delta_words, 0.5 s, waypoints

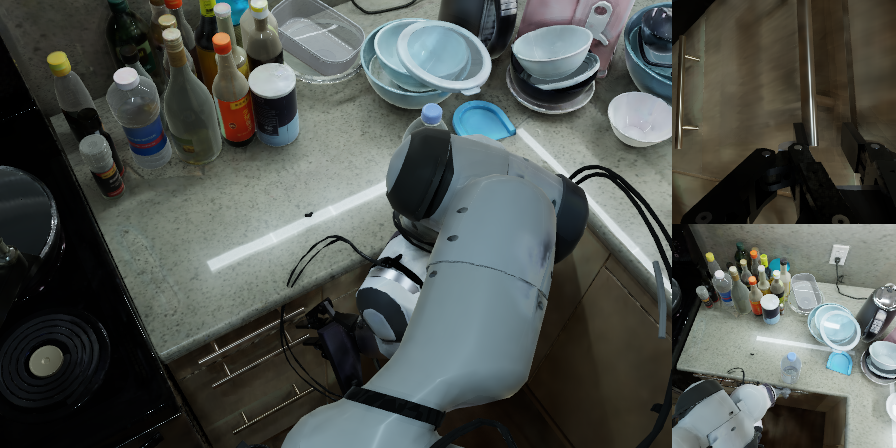R -57 1216 553, -71 64 29, -35 -68 64, 32. Camera 1030, 0 83 55, 100 0 0

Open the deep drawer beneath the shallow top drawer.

R left 2 down 9 near 7 tipnear 1 ccw 1 tipright 1 close 2
